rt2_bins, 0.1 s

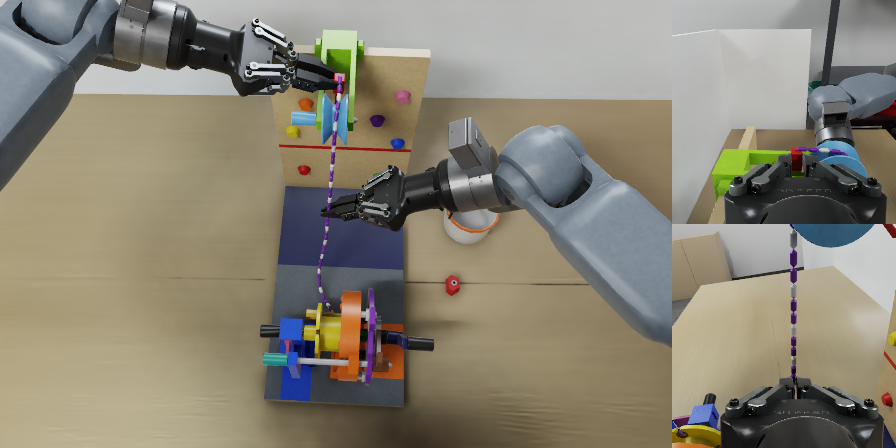R 523 15 204, 4 88 -48, 98 -12 -13, 4. L 605 4 387, -3 -94 -34, -100 4 0, 13. Camera 152 1 913, 45 0 -90, 0 -100 0

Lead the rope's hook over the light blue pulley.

0 128 129 128 128 128 128 255 128 128 128 128 128 128 255
